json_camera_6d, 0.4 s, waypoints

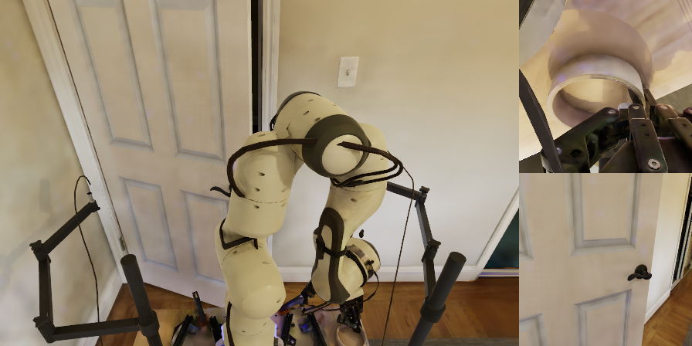R 291 459 910, 33 91 26, 62 -42 67, 8. Camera 887, 0 -85 -53
{"arm": {"position": [0.291, 0.459, 0.910], "rotation": [-0.714, 0.064, 0.697, 0.616, -0.417, 0.669], "gripper": 0.008}}

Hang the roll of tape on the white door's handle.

{"arm": {"position": [0.288, 0.434, 0.906], "rotation": [-0.715, 0.050, 0.698, 0.620, -0.416, 0.665], "gripper": 0.000}}
